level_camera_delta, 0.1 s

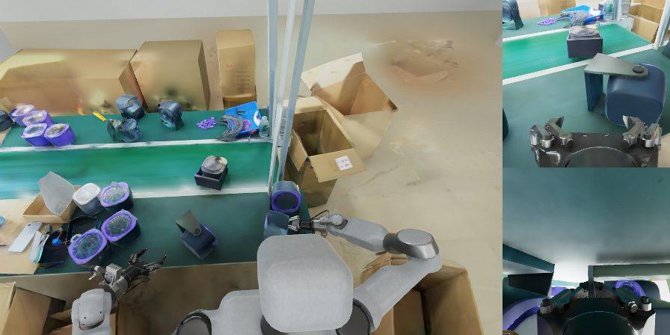R 130 1097 559, -92 34 20, -21 0 -98, 7. L -398 961 364, 27 57 77, 94 1 -34, 88. Camera 1137, 0 76 65, 100 0 0

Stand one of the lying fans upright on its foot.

R500514498499500500493
